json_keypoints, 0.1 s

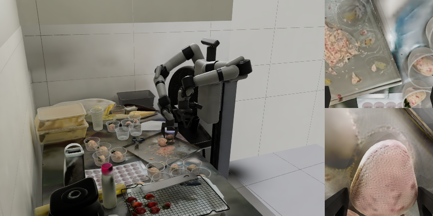R 291 57 35, 1 0 -100, -91 42 -1, 61. L 310 289 233, 1 0 -100, 0 100 0, 89. Camera 941 1622 858, -34 -88 -34, -93 36 0
{"right": {"points": [290.2, 56.8, 155.4, 327.5, 39.6, 35.7, 254.2, 73.6, 35.2]}, "left": {"points": [309.0, 288.6, 353.2, 310.1, 343.4, 233.3, 309.6, 234.1, 233.1]}}

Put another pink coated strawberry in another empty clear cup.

{"right": {"points": [289.4, 55.4, 152.1, 322.7, 40.4, 31.9, 255.6, 71.6, 32.3]}, "left": {"points": [309.1, 288.5, 353.3, 310.2, 343.3, 233.3, 309.7, 234.0, 233.2]}}
